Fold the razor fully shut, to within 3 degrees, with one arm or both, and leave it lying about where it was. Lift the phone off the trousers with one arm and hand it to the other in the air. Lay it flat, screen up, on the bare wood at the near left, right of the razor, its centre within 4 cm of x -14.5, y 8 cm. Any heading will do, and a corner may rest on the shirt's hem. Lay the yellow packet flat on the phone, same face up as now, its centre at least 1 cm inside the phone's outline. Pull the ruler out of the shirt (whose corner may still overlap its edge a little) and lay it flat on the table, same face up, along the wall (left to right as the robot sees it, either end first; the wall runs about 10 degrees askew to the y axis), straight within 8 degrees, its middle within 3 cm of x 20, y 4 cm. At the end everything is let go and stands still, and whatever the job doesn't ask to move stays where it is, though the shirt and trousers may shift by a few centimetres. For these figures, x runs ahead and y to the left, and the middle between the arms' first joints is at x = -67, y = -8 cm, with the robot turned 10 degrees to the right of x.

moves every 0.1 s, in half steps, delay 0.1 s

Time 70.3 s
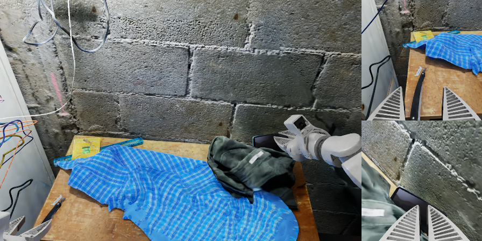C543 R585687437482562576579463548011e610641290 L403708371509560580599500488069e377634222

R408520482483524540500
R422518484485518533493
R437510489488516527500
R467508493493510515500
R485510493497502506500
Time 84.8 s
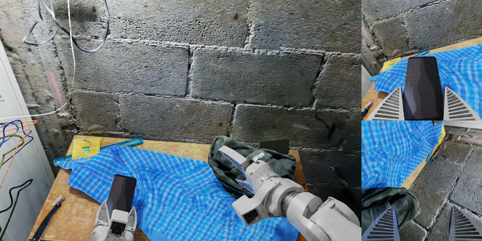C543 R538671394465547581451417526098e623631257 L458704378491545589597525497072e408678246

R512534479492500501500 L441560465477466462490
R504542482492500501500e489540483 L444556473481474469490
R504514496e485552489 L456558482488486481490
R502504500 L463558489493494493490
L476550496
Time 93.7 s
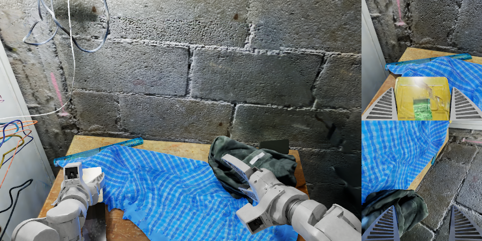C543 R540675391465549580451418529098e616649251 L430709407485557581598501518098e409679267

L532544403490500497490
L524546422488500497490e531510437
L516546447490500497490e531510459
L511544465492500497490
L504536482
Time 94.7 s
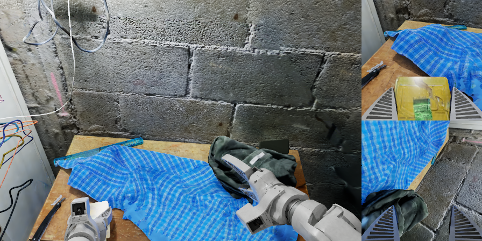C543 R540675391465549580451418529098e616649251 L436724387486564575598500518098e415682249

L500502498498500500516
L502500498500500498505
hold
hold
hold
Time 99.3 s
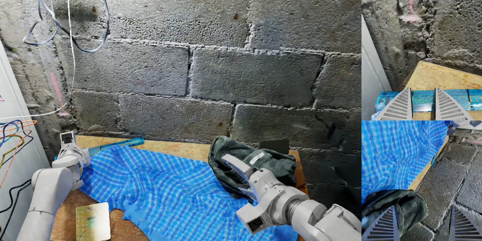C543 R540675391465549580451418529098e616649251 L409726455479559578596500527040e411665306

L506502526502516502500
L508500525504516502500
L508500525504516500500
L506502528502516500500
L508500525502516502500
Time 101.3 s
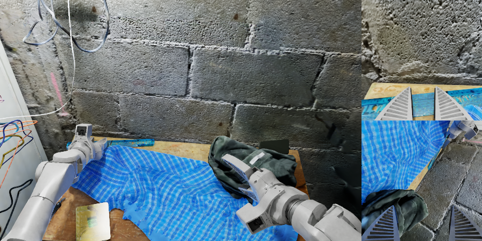C543 R540675391465549580451418529098e616649251 L427726468503554584600501496040e410655315

L518508497
L518508497
L516508497500502498500
L514508497
L508508497
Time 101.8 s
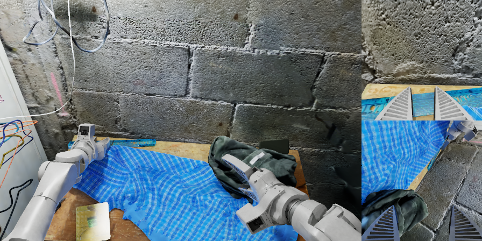C543 R540675391465549580451418529098e616649251 L429726469504554584600501495040e411655316

L506510496
L506510496
L500500500
hold
hold
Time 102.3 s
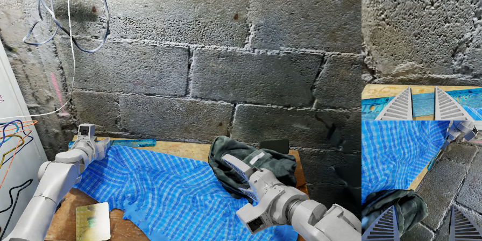C543 R540675391465549580451418529098e616649251 L429725469505554584600500494040e411655316

hold
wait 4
L496494498
L490486497
L469478495502498500500
L451478490
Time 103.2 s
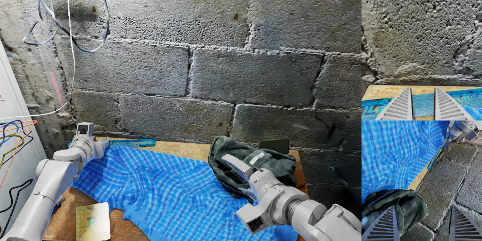C543 R540675391465549580451418529098e616649251 L428724468504554584600501494040e410655315

L439494485500494500500
L435504485500490500500
L451514488500490500500
L467516493500492500500
L484514497
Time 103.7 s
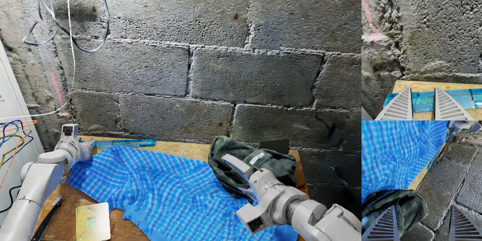C543 R540675391465549580451418529098e616649251 L415724466499554584600502500040e405655312

L494512500
L500506502
hold
hold
hold
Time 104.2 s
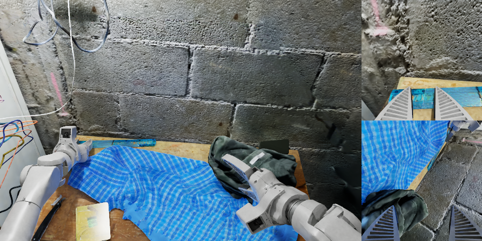C543 R540675391465549580451418529098e616649251 L413726465498554584600501502040e406656312

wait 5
L504500502
L508502503500502500500
L514502505
L516502505500504500500
L519504506500506500500
L521504506
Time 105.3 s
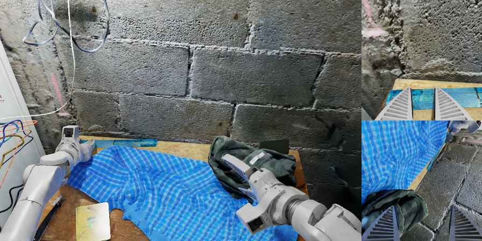C543 R540675391465549580451418529098e616649251 L415725467499554584600501500040e407655312

L520504504498504498500
L520504504498504498500
L514504501
L512504501500504500500
L512504501
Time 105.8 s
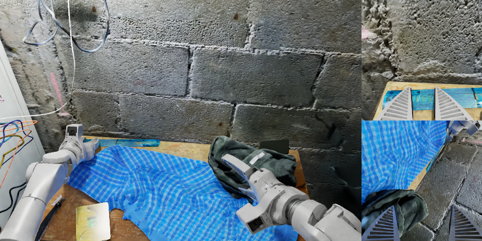C543 R540675391465549580451418529098e616649251 L419726468502554584600501497040e408654315

L512504501
L510504501
L510506501498502500500
L510506501
L510504501
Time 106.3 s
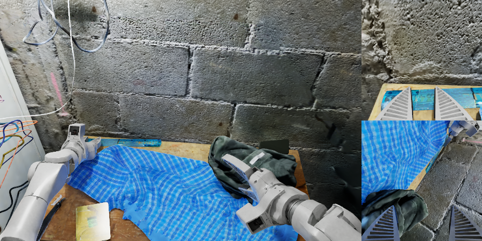C543 R540675391465549580451418529098e616649251 L421726469503554584600501496040e409653316

L508504499
L504506498
L502506496
L502506496
L500500500
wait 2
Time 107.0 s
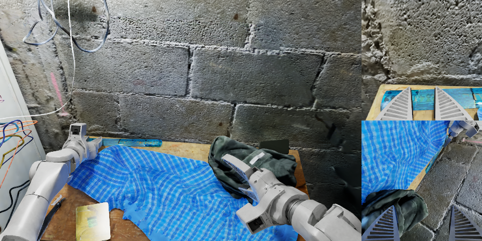C543 R540675391465549580451418529098e616649251 L422726470504554584600501495040e409653316

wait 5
L500492498
L498484498
L496462494
L493444487
L497432460502498500518
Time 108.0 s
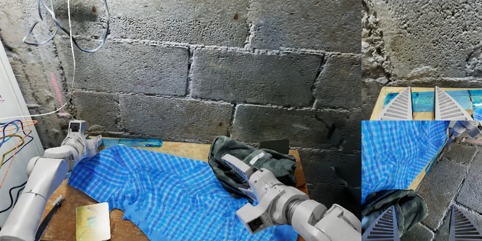C543 R540675391465549580451418529098e616649251 L422721468504555584600501495040e407654314

L501430436502496500518
L521448410498494500531
L540464396496490500522
L554482405496490498525
L557492419496492496515
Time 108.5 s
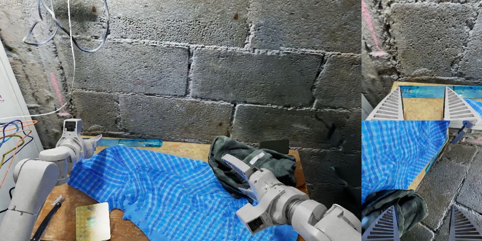C543 R540675391465549580451418529098e616649251 L423706453498554584600502501075e403663301

L538496455496496496508
L519500484
L502496500
L500494502
L500494502
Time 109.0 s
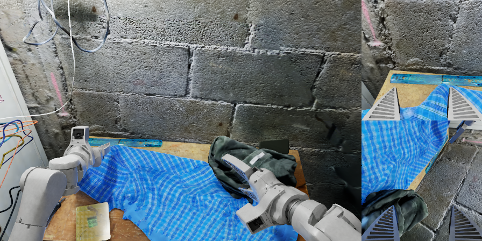C543 R540675391465549580451418529098e616649251 L431706442496557582600501504089e408669296

L500494502
L500494502
L500496502
hold
hold
hold
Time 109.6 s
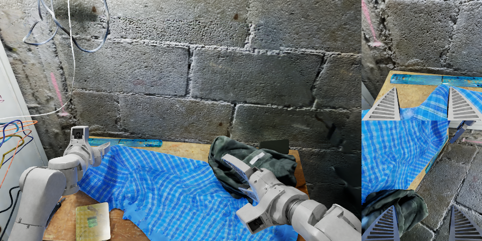C543 R540675391465549580451418529098e616649251 L431705443496557582600501504089e408669296

hold
hold
hold
hold
hold
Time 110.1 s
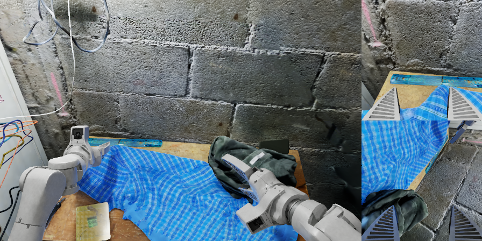C543 R540675391465549580451418529098e616649251 L431705443496557582600501504089e408669296

hold
hold
hold
hold
hold
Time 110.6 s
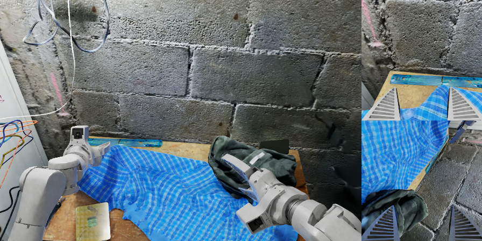C543 R540675391465549580451418529098e616649251 L431705443496557582600501504089e408669296

done
